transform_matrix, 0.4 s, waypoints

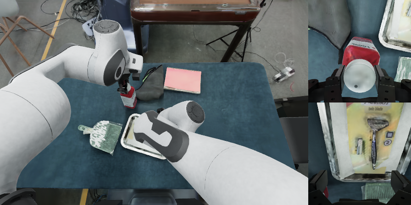R 441 -33 113, 11 40 -91, -96 29 1, 85. L 601 80 206, -3 0 -100, -100 9 3, 38. Camera 244 -38 860, 39 -1 -92, -2 -100 0
right matrix: -0.266 -0.957 0.115 0.441 -0.869 0.289 0.401 -0.033 -0.417 0.007 -0.909 0.113; gripper: 0.085
left matrix: -0.088 -0.996 -0.026 0.601 -0.996 0.089 -0.004 0.080 0.007 0.026 -1.000 0.206; gripper: 0.038

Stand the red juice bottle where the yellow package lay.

right matrix: -0.230 -0.957 0.178 0.448 -0.748 0.291 0.597 -0.044 -0.623 0.004 -0.782 0.145
left matrix: -0.093 -0.996 -0.007 0.566 -0.996 0.093 -0.002 0.061 0.003 0.006 -1.000 0.280; gripper: 0.000
